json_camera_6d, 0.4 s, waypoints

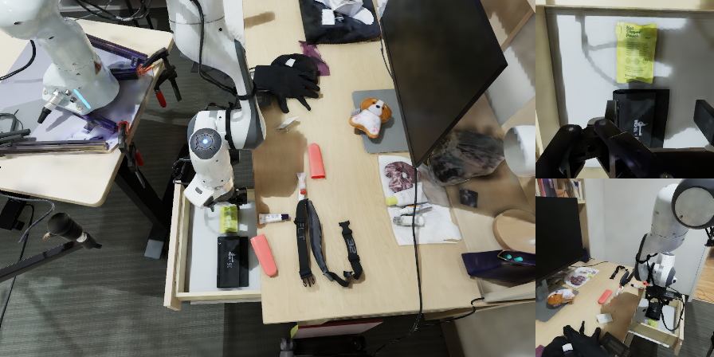R -127 88 1037, 2 48 88, 100 -7 1, 71. Camera 919, 0 -45 -89
{"arm": {"position": [-0.127, 0.088, 1.037], "rotation": [-0.064, -0.876, 0.479, 0.998, -0.066, 0.014], "gripper": 0.071}}

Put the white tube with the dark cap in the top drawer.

{"arm": {"position": [-0.123, 0.033, 0.951], "rotation": [-0.057, -0.893, 0.447, 0.998, -0.049, 0.030], "gripper": 0.046}}
